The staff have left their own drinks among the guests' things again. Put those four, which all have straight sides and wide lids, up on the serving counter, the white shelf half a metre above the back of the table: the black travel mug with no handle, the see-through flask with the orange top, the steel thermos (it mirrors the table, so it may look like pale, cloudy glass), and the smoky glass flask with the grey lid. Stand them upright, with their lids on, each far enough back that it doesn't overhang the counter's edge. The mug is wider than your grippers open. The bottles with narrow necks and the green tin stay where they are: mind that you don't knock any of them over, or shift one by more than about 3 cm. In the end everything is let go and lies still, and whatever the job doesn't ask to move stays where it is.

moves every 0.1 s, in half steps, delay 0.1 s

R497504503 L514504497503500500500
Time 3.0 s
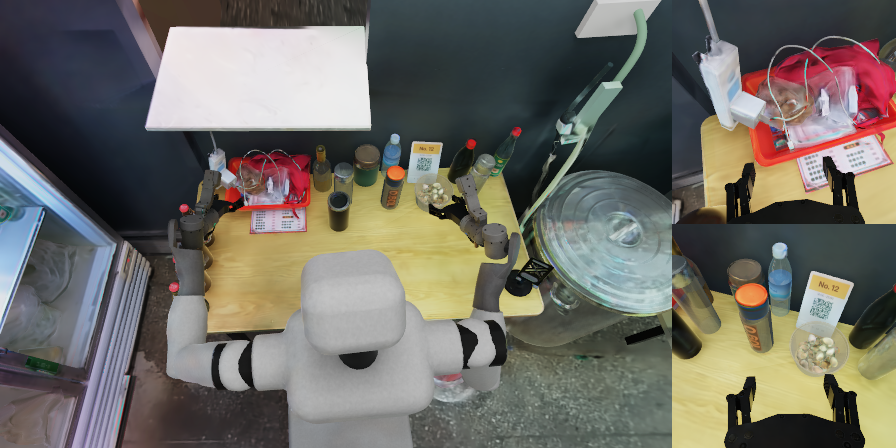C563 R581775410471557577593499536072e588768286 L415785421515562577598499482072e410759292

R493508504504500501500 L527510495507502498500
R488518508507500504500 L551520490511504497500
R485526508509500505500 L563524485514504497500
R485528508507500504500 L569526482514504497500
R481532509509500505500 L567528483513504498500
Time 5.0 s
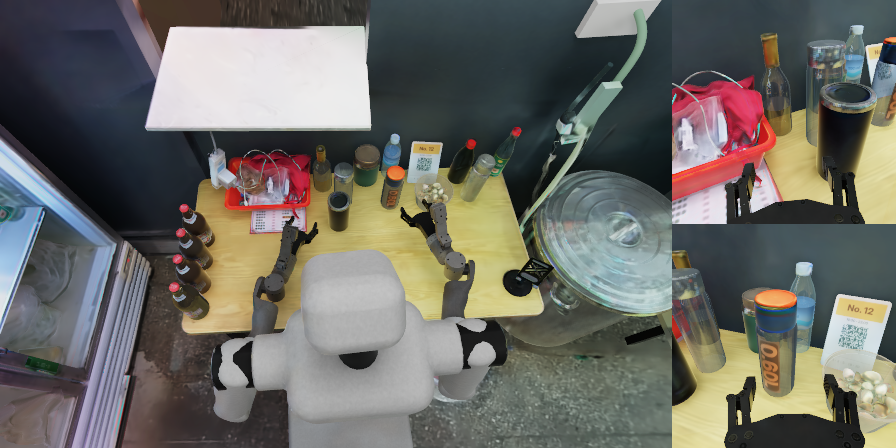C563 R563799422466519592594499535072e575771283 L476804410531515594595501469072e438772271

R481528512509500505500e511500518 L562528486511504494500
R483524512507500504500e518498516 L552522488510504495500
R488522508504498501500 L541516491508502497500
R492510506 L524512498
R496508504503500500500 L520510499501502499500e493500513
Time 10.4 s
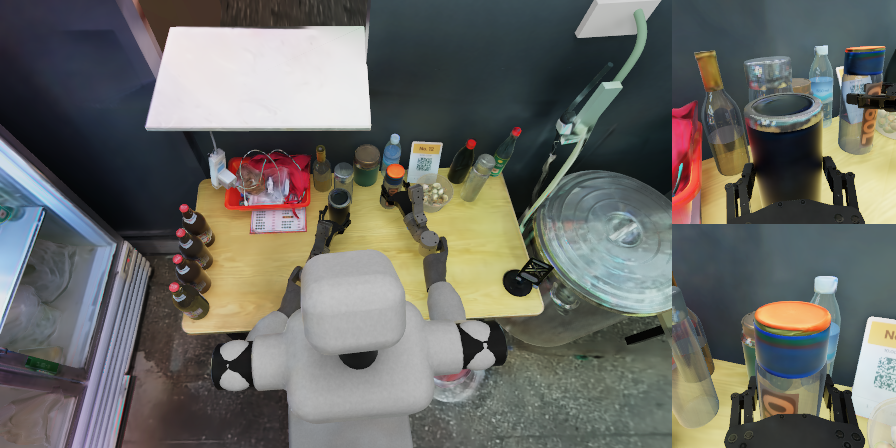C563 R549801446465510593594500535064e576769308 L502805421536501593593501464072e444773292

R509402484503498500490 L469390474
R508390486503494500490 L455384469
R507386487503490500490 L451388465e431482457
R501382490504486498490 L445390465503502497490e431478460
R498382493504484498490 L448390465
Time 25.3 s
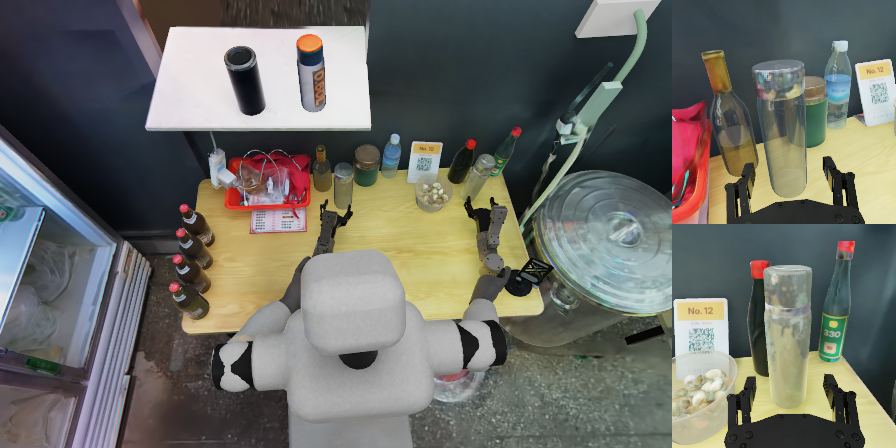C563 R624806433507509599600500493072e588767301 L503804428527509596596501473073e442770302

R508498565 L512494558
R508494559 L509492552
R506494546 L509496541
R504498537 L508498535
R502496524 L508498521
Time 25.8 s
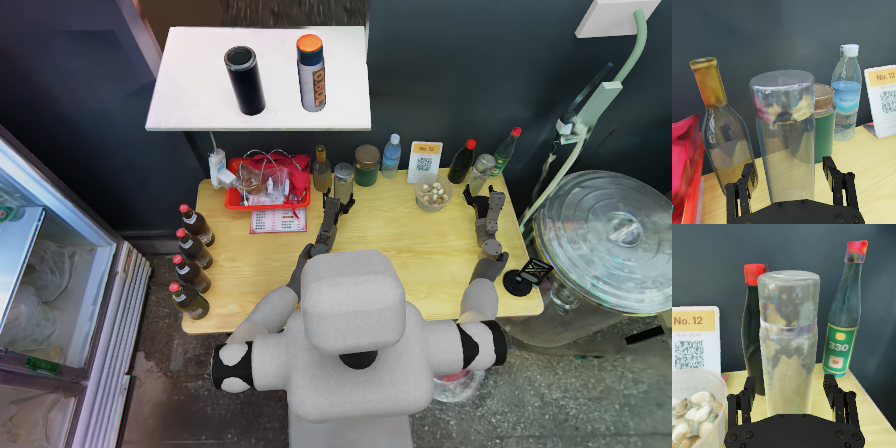C563 R625806445507509599600500493072e589762316 L505804439527509596596501473073e448768311

R502496521 L506498520e504488525
R502498521 L506500520e504486528
R504496523 L508496521
R503496517 L508498512
R503498514 L509500511
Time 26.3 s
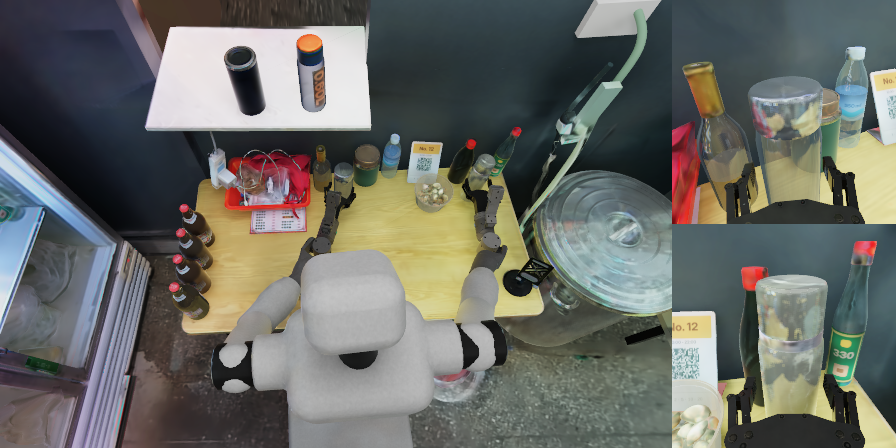C563 R625806450507509599600500493072e590758324 L506803444526509596596501474073e450765317

R503498514 L508500512
R503498514 L506500514
R503496514 L505498513
R503498511 L505498510e499488518
R504496507500498500460e507472531 L503498506499500499460e495492514
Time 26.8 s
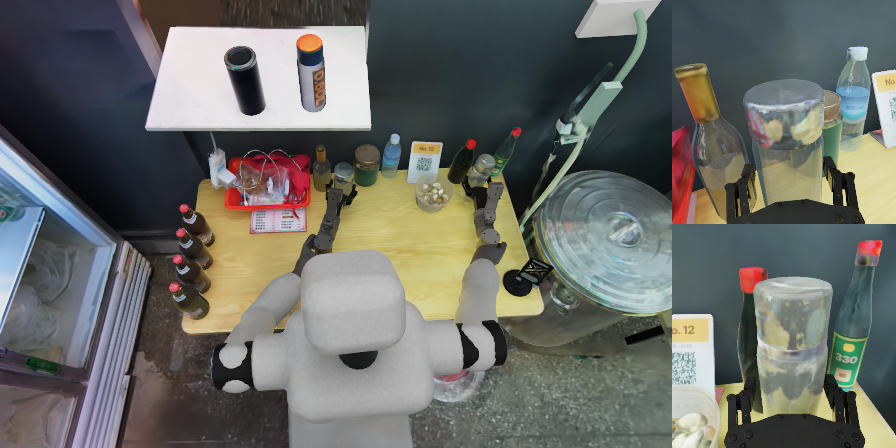C563 R625806453507509599600500493072e591753330 L507803447526509596596500474073e453763319

R503498503500498500460e505482518 L504498501501502501460
R504498501501502501460 L501502499500500500460
R504498501500502500460 L500502500500500500460
R504498501500500500460 L503502500500500500460
L501502499
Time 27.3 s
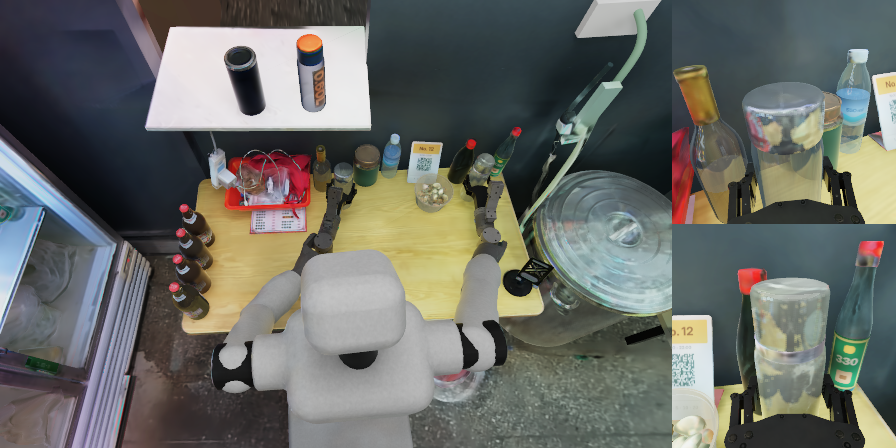C563 R626806454507509599600500493065e592750334 L507803447526508596596500473066e452762321

L501502499
Re498504496
Re500504494
Re500504494
R500486497 L498488493
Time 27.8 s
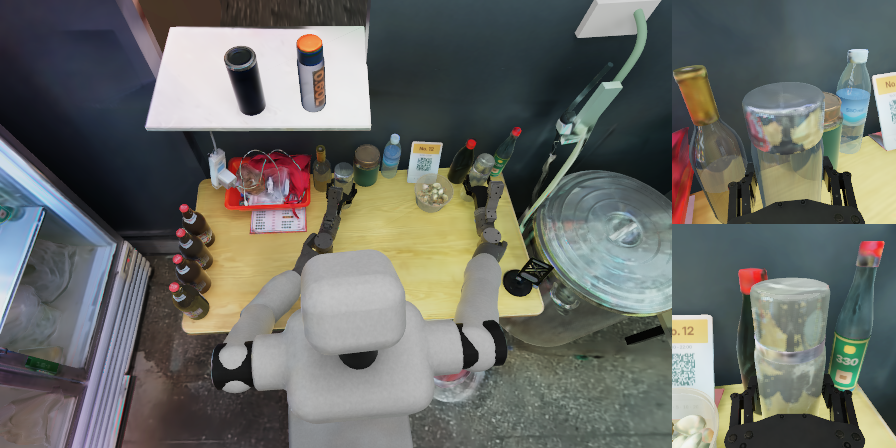C563 R626806454506509599600500494065e592750333 L507803447526508596596500473066e452762321

R500472494 L497474489
R495450485 L492446482
R495436482 L492422476
R491412481 L480402462
R484400479503496500490 L467394456
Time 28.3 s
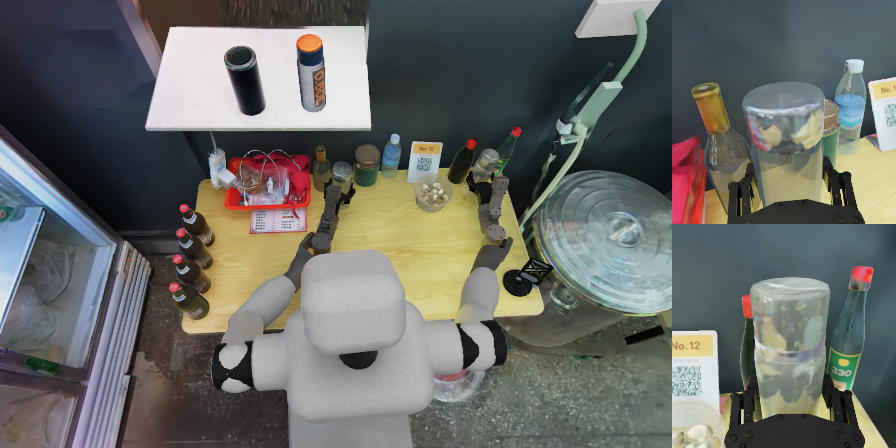C563 R626796452506510599600500493065e589761319 L505794442526511596596501474066e442764316

R467392480504488498490 L452394452
R456392483503484497490 L444396448
R443400488501482499490 L439402446
R437400491503478500490 L436402446504502498490
R433402492503476500490 L436400448
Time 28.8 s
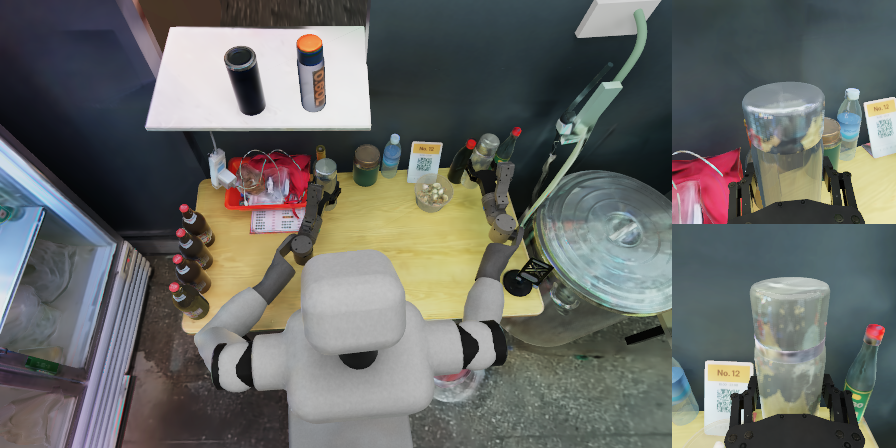C563 R615771448495510599600501505065e590765307 L492773429527510596596500473066e422763304

R433402492503478497490 L433398451
R432402491503478497490 L435396458
R430404493503476500490 L431396463504502498490
R432402494503476500490 L428392471
R432398494503478500490 L428390477
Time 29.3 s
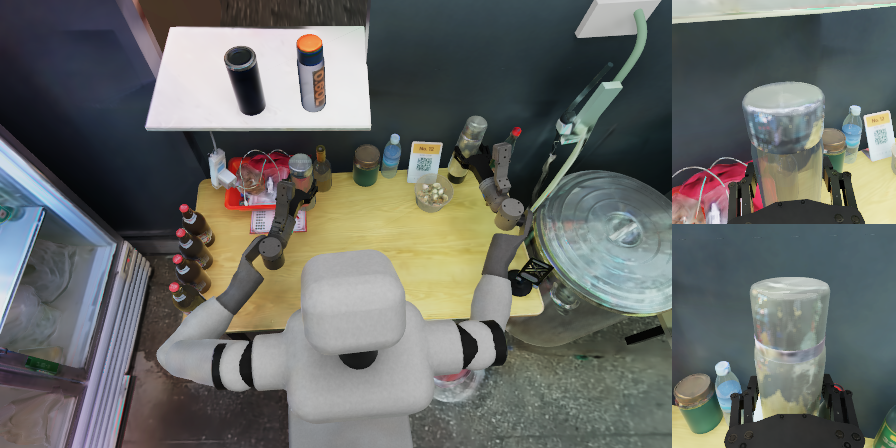C563 R599749446474510596597501526065e594763308 L475751418528511595596499472066e405754295

R432396494504478498490 L429388486
R430398493504476498490 L429388491
R430400493503476500490 L428388495506502503490e465458484
R432398494503478500490e509474549 L429386500507502501490e470460488
R433398492504478498490e505470554 L425386501
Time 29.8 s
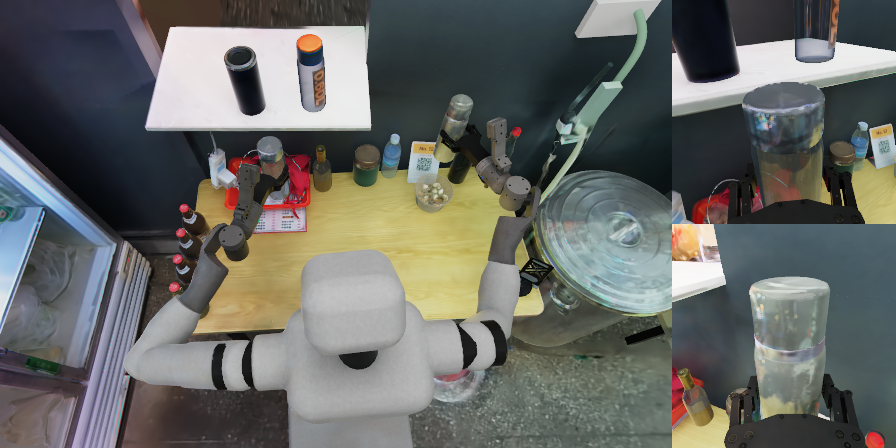C563 R581726444456510589590501545065e599758316 L457727416529511595596499470066e393742290

R432396491504478498490 L425388501
R433398492503478500490 L422384504
R430398493503476500490 L422386504
R433400492503476500490 L422386504
R435400494503478500490 L422386501
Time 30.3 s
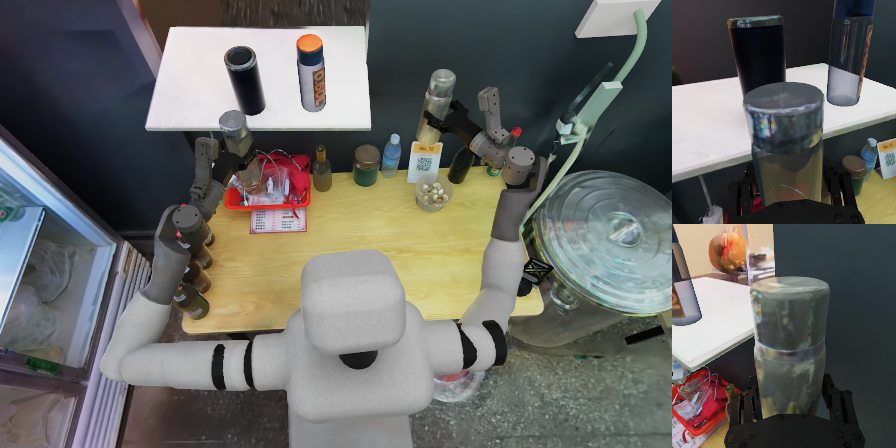C563 R564703442438510578579501562065e600748329 L439704416530510595595499470066e387730289

R436402492503478500490 L425386501
R436404492503478500490 L425386501504500501490e491462522
R446418493501482501490 L434398501e494468524
R453430495501484501490 L443410499
R466450496501488501490 L460434499
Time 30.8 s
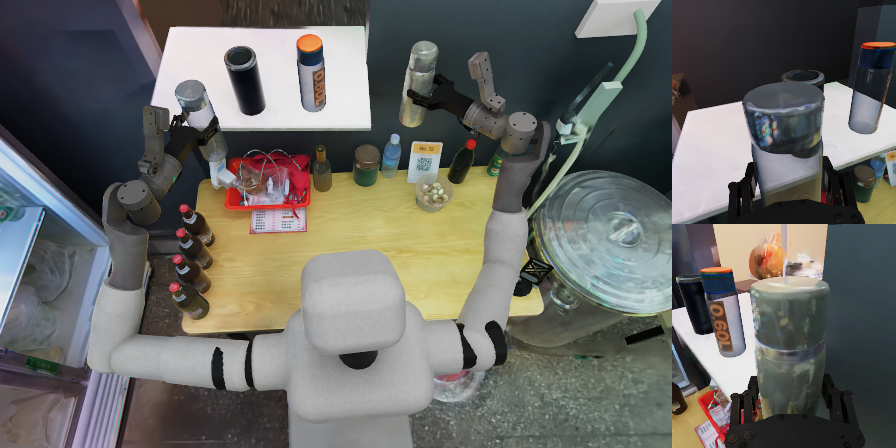C563 R549682440426509566566500575065e600735342 L422681417530511595595500469066e384721292

R473462497501492501490 L470448500
R486480498 L487470499
R493490499e506490503 L494480497
L500488497
L500488497
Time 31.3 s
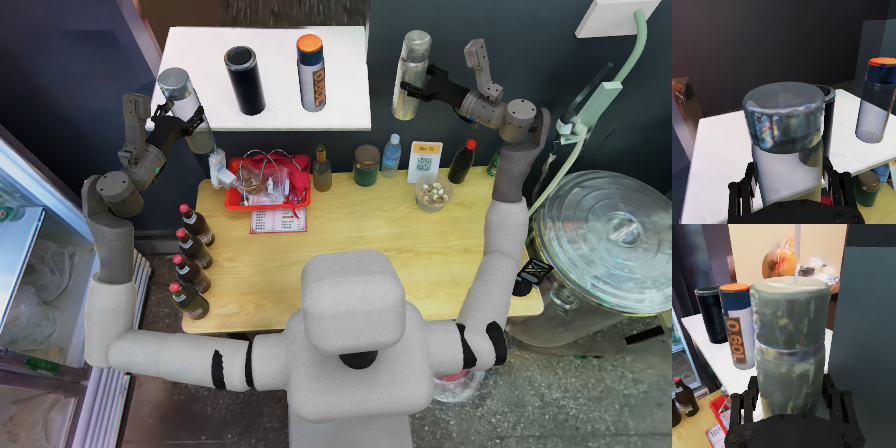C563 R545676439422509562563500578065e600730345 L418674417530510595595500470066e384718295

L500488497
L500490497
L500492497
L501492499
hold
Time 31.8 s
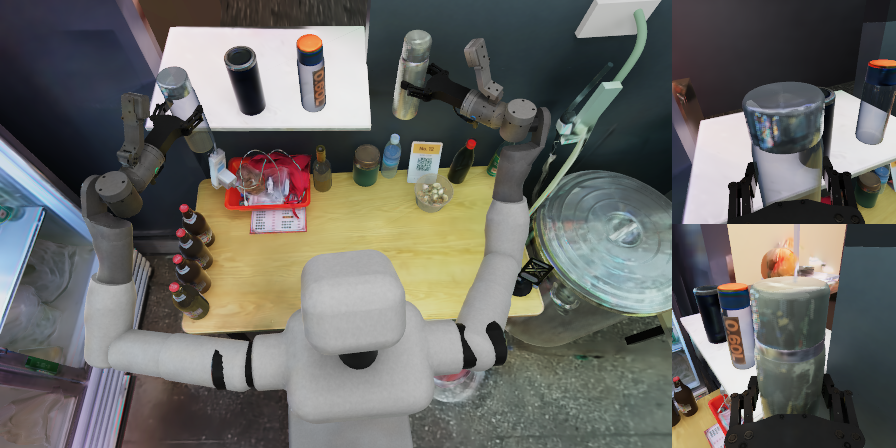C563 R545676440422509563563500578065e600729345 L417673417530509595595500470066e384718295

hold
hold
hold
R486502503 L500502514
R471502508 L501500528
R447502513 L499500548
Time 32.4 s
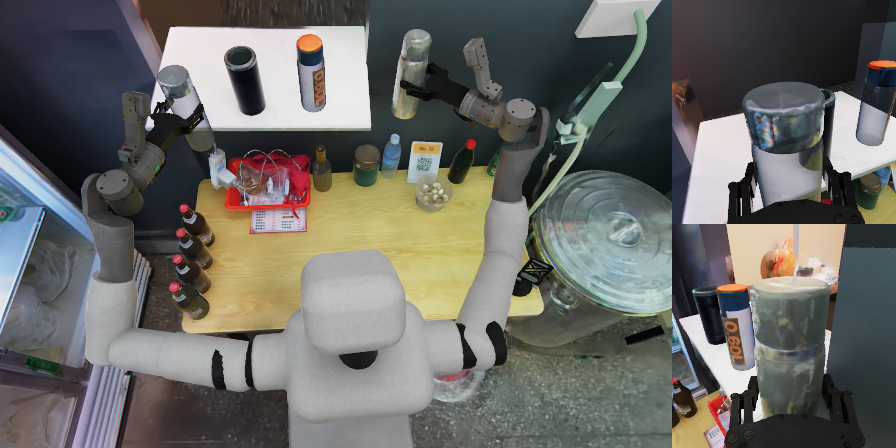C563 R544676440423508563563500578065e599730346 L418673418530509595595500470066e384718297

R433500519 L499498562
R430502519 L501500564
R431502518 L502498565
R428500518 L502498568
R428500518 L502498568
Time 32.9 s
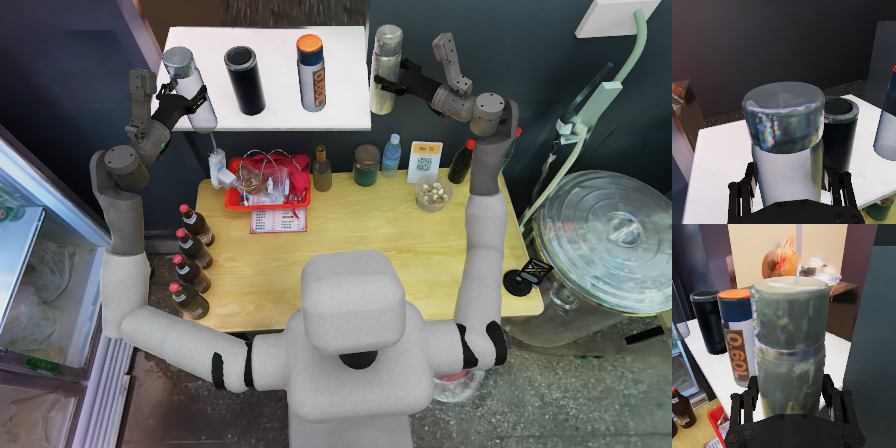C563 R528676445423509563563500577065e589729351 L418674434530509595595501470066e389718310

R430500517 L502498565
R435502516e469488515 L499500559
R444502513e475488512 L499500551
R457502511 L500500541
R475500507 L501498523
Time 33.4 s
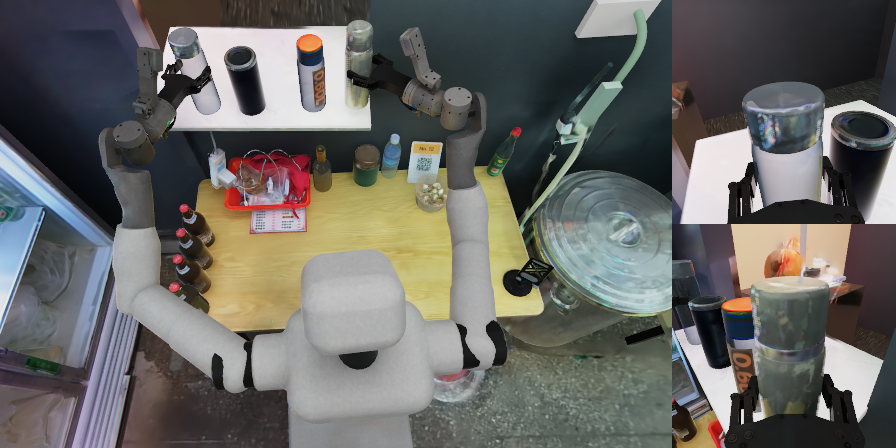C563 R512677450423509563563500578065e581728354 L418674449530509595595500470066e395715321

R480508504 L500506514
R485514505 L499512513
R483520503 L500518511
R487518505 L502518510
R490512502 L499512507
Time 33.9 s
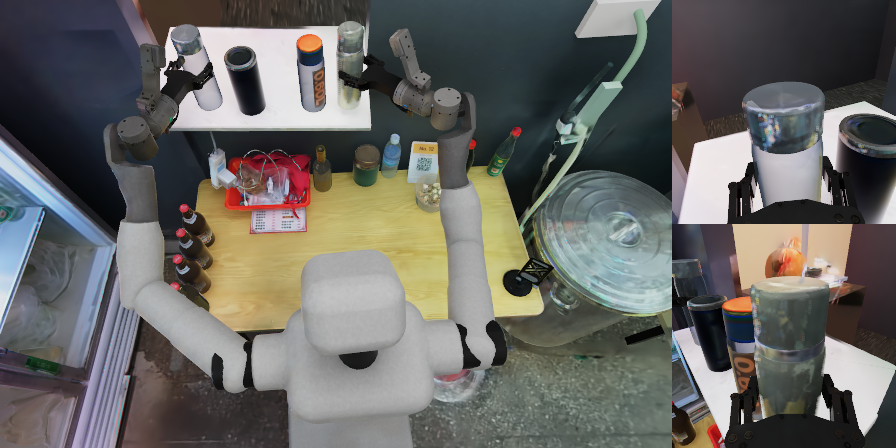C563 R509679451422508563563500578065e578728354 L418676452530508595595500470066e396715323

R494512500 L500512503
R497514500 L499514501
R499516499 L500518500
R497516497 L500514500
R499510499499500499514 L500508500500500500514
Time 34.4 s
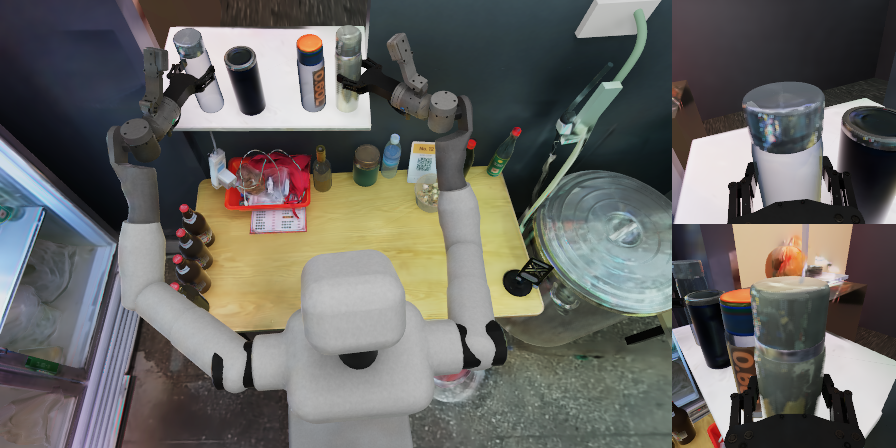C563 R508682451422509562563500578065e578730354 L418679453530509595595500470066e396716323

R500504500499500499509 L497502500500500500507
R499500499501500499507 L499500499500500500506
R500504500 L500506500
R500506500 L500508500
R500508500 L500508500
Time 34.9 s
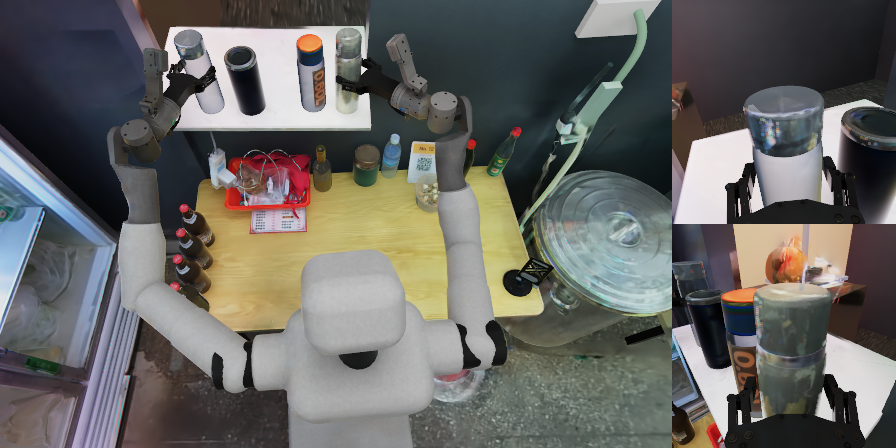C563 R508682451422508562563500578072e578730354 L418679453530508595595500470072e396716323

R500506500 L500508500
R500504500 L500506500
L500506500
L500504500
hold
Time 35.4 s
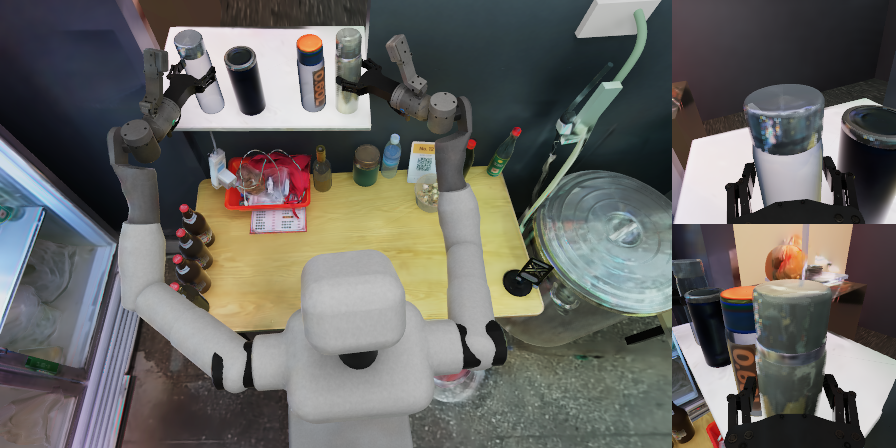C563 R508682451422509563563500578072e578730353 L418679453530508595595500470072e396716322

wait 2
R510500493 L495500487
R521500484 L492500476
R540500469 L483498454
R548500463 L480498443
R548500466 L478498444
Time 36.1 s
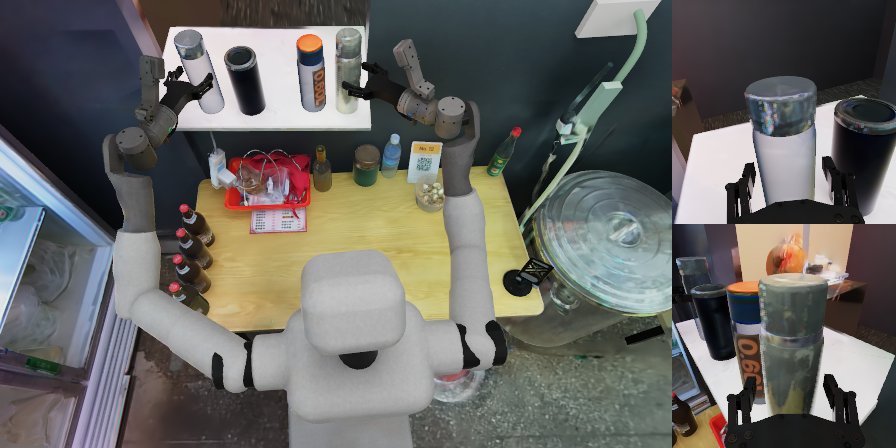C563 R513683447422509562563500578072e582733352 L416679446530509595595500469072e393718318

R529498481 L487500466
R523498484 L489500473
R523498481 L491500472
R525500482 L488498472
R519500485 L491500478
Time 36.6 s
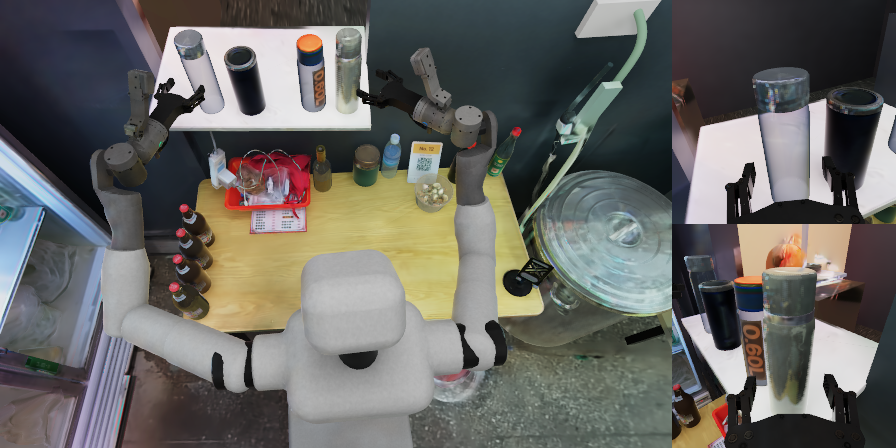C563 R521683441422509562563500578072e587735348 L413679437530509595595500470072e389718309

R517500488e524500489 L492498482
R514498491e524498492 L492498485
R514500494 L494498486
R510500493 L495498487
R510500493 L495496487
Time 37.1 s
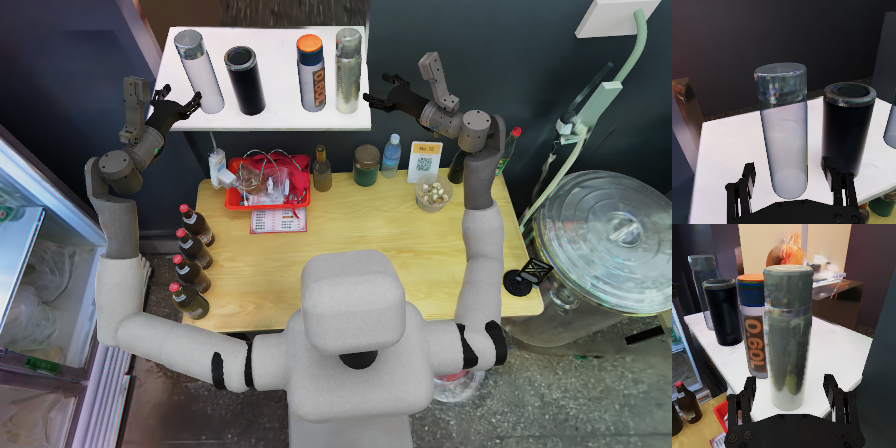C563 R524683438422509562563500578072e592736346 L412680433530509595595500470072e387718305

R510498493 L494496489
R507498496 L496496493
R504498498
hold
hold
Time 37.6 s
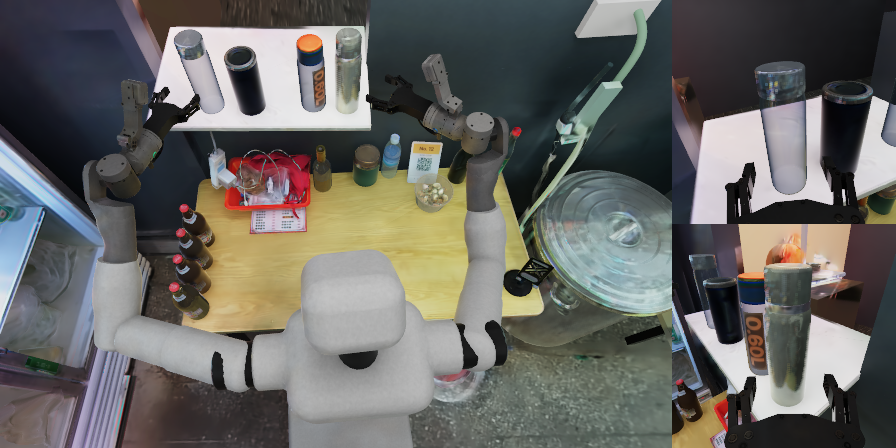C563 R526683437423509563563500578072e593737345 L411680431530509595595500470072e386718303

hold
hold
hold
hold
hold
hold
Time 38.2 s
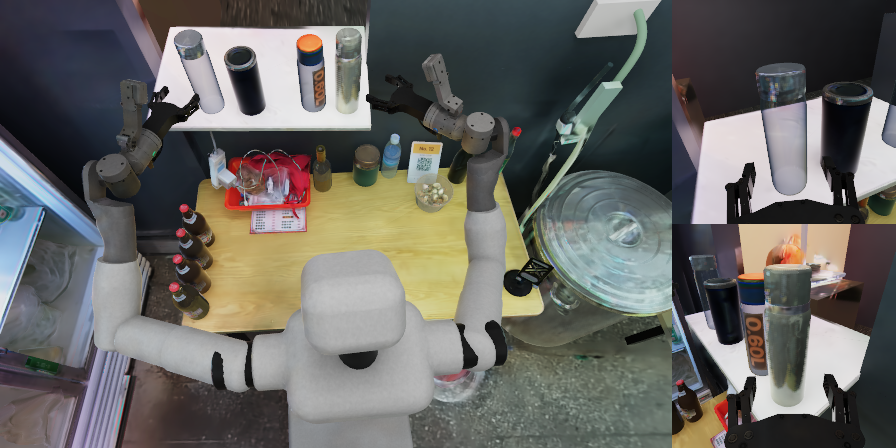C563 R526683437422509563563500578072e593737345 L411679431530509595595500470072e386718303

hold
hold
hold
hold
hold
